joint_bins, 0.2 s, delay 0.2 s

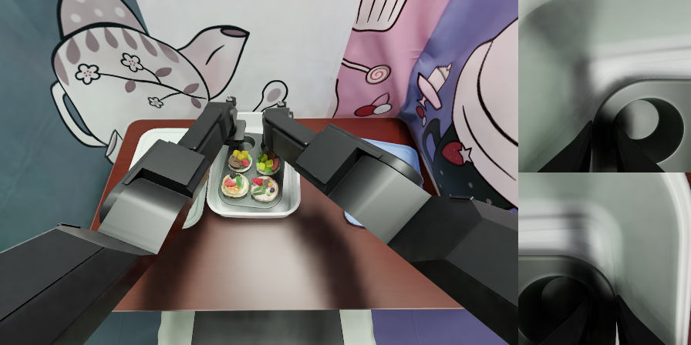R joints -45 -9 51 -31 -36 -40 59, 657 -43 32, 20 -15 -97, -11 -98 13, 24. L joints 39 0 -23 39 20 8 -63, 677 116 33, 21 -7 -97, -11 -99 5, 20. Torso joints 20. Base. Camera 218 26 628, 50 1 -86, 0 -100 -1

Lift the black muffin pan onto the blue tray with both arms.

124 136 135 103 134 118 153 0 128 125 128 151 126 134 106 0 128 128 128 128
